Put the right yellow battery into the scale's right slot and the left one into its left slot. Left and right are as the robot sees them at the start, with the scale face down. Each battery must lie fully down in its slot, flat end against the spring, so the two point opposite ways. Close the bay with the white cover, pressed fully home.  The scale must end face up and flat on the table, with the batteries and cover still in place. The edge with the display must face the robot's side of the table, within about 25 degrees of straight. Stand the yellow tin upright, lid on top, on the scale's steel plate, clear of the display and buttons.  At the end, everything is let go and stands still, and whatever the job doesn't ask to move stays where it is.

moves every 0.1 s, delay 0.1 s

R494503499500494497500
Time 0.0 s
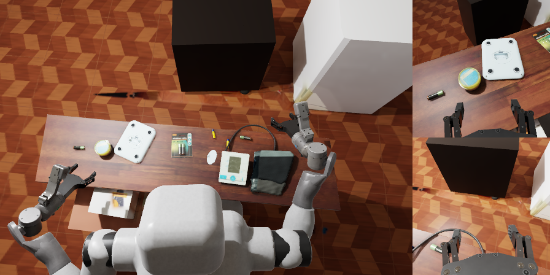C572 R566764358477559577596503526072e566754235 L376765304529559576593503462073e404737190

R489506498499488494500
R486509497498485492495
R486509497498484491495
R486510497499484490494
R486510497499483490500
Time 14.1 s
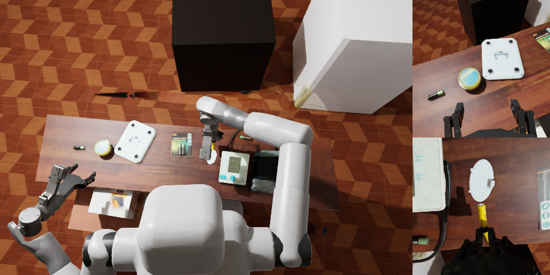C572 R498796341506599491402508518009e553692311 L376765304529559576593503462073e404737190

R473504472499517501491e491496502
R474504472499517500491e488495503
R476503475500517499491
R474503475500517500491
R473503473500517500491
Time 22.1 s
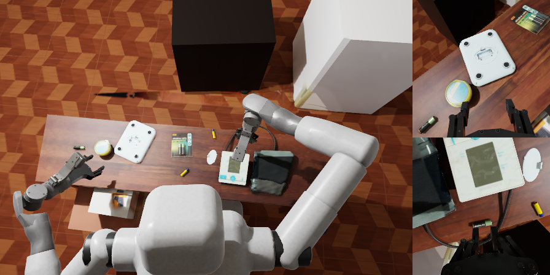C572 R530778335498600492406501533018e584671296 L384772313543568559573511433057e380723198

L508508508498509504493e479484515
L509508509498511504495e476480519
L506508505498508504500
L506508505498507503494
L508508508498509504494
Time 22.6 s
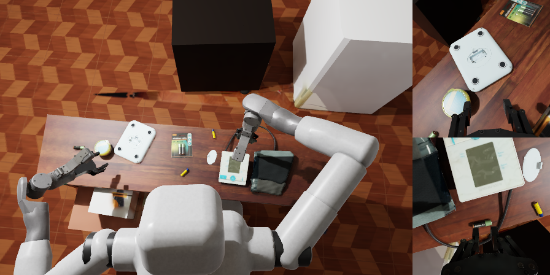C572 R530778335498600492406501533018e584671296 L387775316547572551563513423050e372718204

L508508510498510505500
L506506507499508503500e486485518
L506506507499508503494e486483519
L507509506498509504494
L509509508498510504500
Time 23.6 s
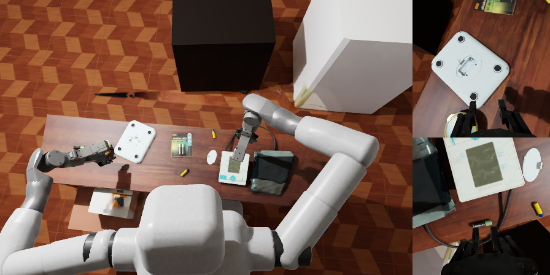C572 R530778335498600492406501533018e584671296 L395782325550581530532515406034e360705228

L505506506499507504494
L506507508498509504494e499496524
L504507509498511506500
L509504512499508502500
L513500515501507500493
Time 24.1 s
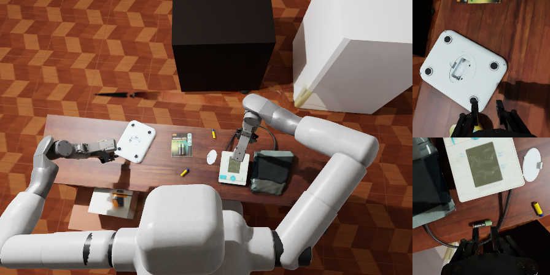C572 R530778335498600492406501533018e584671296 L399786328548585519516513402028e359705238

L507504512500508503494
L510506512499509503500
L509503510499507503500e505508519
L509503510499507503493e504503520
L506505510499509504493
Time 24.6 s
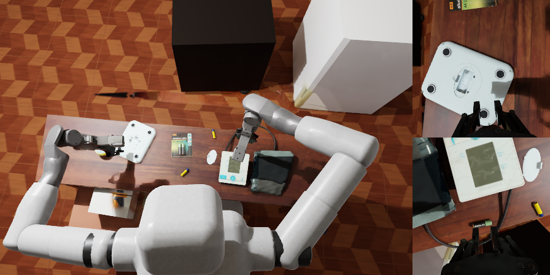C572 R530778335498600492406501533018e584671296 L401789332545588511503511401021e363715246

L510506511499510503500
L508504509499507502500
L507504509499507502494e504498519
L506506508499508503494e504495521
L506505508499508504500
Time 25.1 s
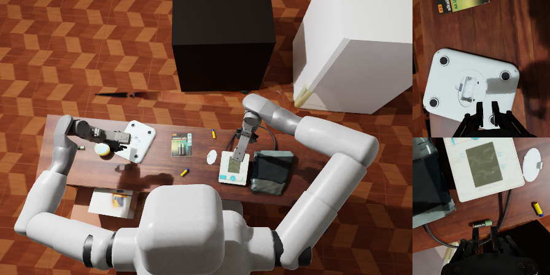C572 R530778335498600492406501533018e584671296 L405792336541591503488508401013e366718255

L506505508499507503500
L506503506500505502500
L504503505500505502500e503493513
L504504505499505502500e503491515
L503503506499505503500
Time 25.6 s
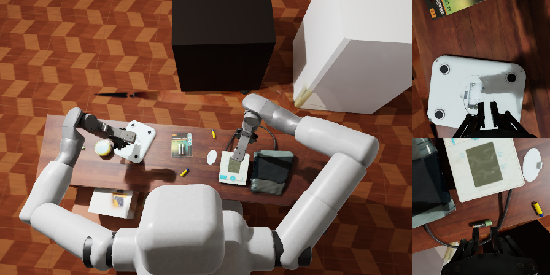C572 R530778335498600492406501533018e584671296 L407794339537593497477506403010e368717263

L504503505499505502500
L504503504499504502500
L502503504499503502500
L502502503500503501500
L502502503500503501500
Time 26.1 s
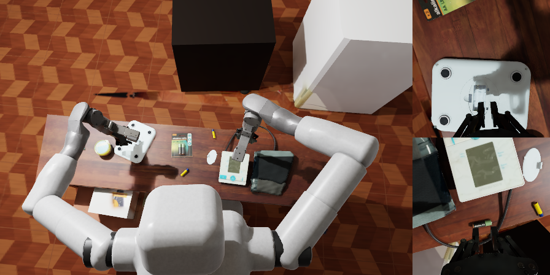C572 R530778335498600492406501533018e584671296 L409795341533594493470504405010e370716269

L502502502500503501500e501489510
L502502503499503501490e501487511
L499501503499503503490
L501501504500503502500
L503502503500503501500
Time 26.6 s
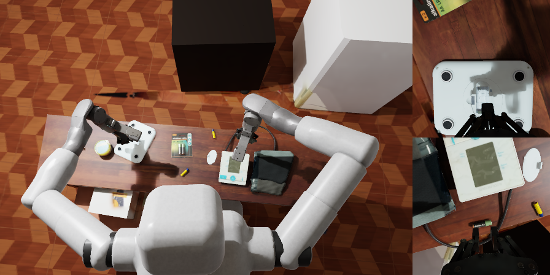C572 R530778335498600492406501533018e584671296 L410796342531595490465502406000e371712273

L502503502499503501500e503490510
L503503503499503501500e503488512
L500502504500503503500
L501501503500503502500
hold
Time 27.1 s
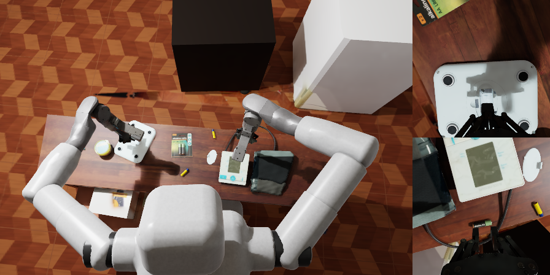C572 R530778335498600492406501533018e584671296 L411798344528595488459500409000e373710277

Le500495503
Le499495502
hold
hold
hold
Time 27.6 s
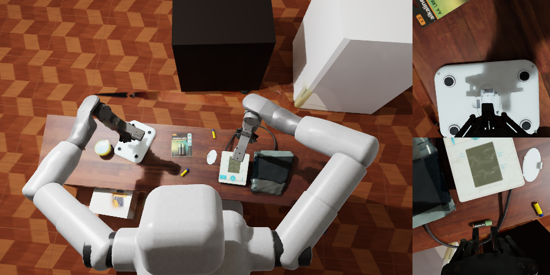C572 R530778335498600492406501533018e584671296 L411798344528595488459500409000e373709278

hold
L499502500
L500503500
L500504500
L500504499e500492503
L500505499e500490504
